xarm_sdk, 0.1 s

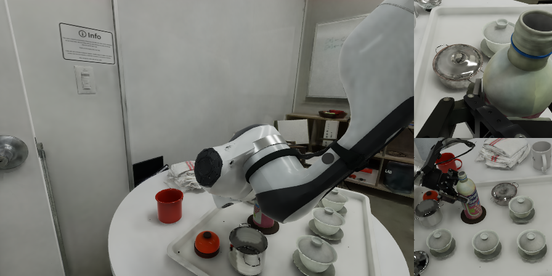R 633 60 115, -1 -86 -51, -100 -1 2, 67. Camera 425 611 435, 61 -75 -26, -77 -64 2
arm.set_servo_cartesian([633.2, 59.7, 114.8, 177.7, -59.0, -87.8])
arm.set_gripper_position(664)

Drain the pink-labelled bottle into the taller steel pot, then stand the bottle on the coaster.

arm.set_servo_cartesian([632.7, 59.4, 114.2, 177.3, -58.5, -87.8])
arm.set_gripper_position(272)
